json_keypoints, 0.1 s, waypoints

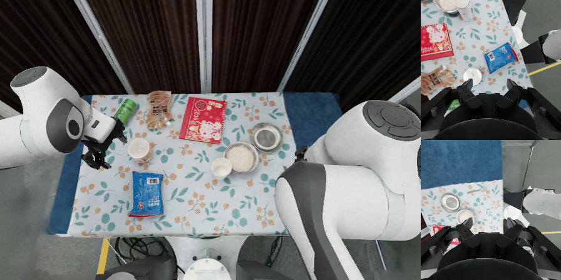R 320 -240 302, -5 1 -100, -100 0 5, 85. L 416 278 202, -12 -17 -98, -95 32 6, 85. Camera 188 -23 878, 39 1 -92, 5 -100 1
{"right": {"points": [325.6, -240.9, 421.8, 372.3, -239.8, 299.5, 267.5, -239.6, 304.5]}, "left": {"points": [430.3, 298.8, 319.0, 366.5, 295.1, 204.7, 465.7, 261.4, 198.6]}}

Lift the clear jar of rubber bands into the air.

{"left": {"points": [475.8, 311.3, 279.0, 408.8, 306.3, 166.6, 502.6, 259.6, 161.7]}}
